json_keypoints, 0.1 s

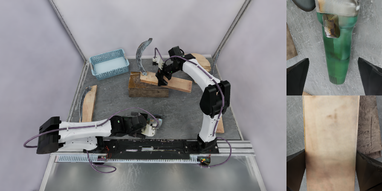R 401 -73 159, 14 66 -74, 96 -28 -7, 80. L 134 73 87, 40 -40 -83, -87 12 -48, 86. Camera -113 13 855, 49 3 -87, 1 -100 -3
{"right": {"points": [384.4, -151.9, 247.3, 353.4, -58.6, 162.3, 449.3, -86.7, 155.4]}, "left": {"points": [86.3, 120.7, 185.9, 87.7, 78.7, 61.6, 180.2, 66.4, 112.0]}}

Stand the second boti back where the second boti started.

{"right": {"points": [360.5, -187.0, 248.1, 377.0, -100.9, 160.9, 427.4, -133.3, 159.1]}, "left": {"points": [86.2, 120.7, 185.9, 87.6, 78.7, 61.7, 180.0, 66.4, 112.0]}}
